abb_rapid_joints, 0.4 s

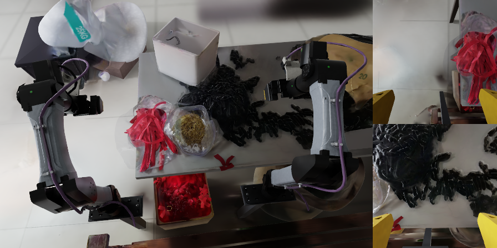R joints -12 78 97 -83 -5 -11, 278 -354 304, 45 0 -89, 0 -100 1, 93. L joints 12 78 98 -83 5 11, 280 357 315, 48 2 -88, 0 -100 -2, 93. Camera -186 32 915, 52 -4 -85, -9 -100 -1
T_ROB_R: MoveAbsJ [-12.0,77.9,97.0,-82.9,-5.1,-11.1], vmax, fine, tool0;
T_ROB_R: g_MoveTo 93.0;
T_ROB_L: MoveAbsJ [12.5,77.6,98.4,-82.7,4.9,11.2], vmax, fine, tool0;
T_ROB_L: g_MoveTo 93.0;

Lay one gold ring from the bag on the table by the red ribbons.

T_ROB_R: MoveAbsJ [-7.8,72.6,90.0,-82.3,-4.1,-12.4], vmax, fine, tool0;
T_ROB_L: MoveAbsJ [9.2,77.2,96.5,-81.9,4.1,10.8], vmax, fine, tool0;
